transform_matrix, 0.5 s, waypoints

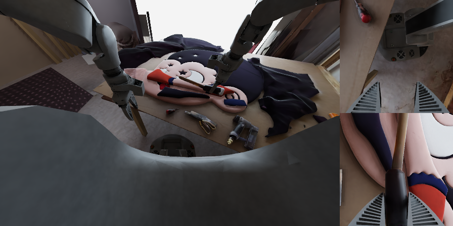R 288 -256 132, 25 -1 -97, 83 -51 22, 45. L 97 227 124, -1 0 -100, -100 8 1, 73. Base. Head 0 54. Camera -227 27 557, 60 0 -80, 0 -100 0
right matrix: 0.498 0.830 0.252 0.288 0.858 -0.513 -0.009 -0.256 0.122 0.221 -0.968 0.132; gripper: 0.045
left matrix: -0.084 -0.996 -0.005 0.097 -0.996 0.084 0.003 0.227 -0.002 0.006 -1.000 0.124; gripper: 0.073
base: 0.000 0.000 0.000
head: -0.002 0.939

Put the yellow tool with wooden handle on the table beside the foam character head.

right matrix: 0.366 0.895 0.254 0.281 0.923 -0.384 0.023 -0.073 0.118 0.226 -0.967 0.131; gripper: 0.000
left matrix: -0.085 -0.996 -0.001 0.099 -0.996 0.085 0.004 0.228 -0.004 0.001 -1.000 0.124; gripper: 0.074
head: -0.001 0.939
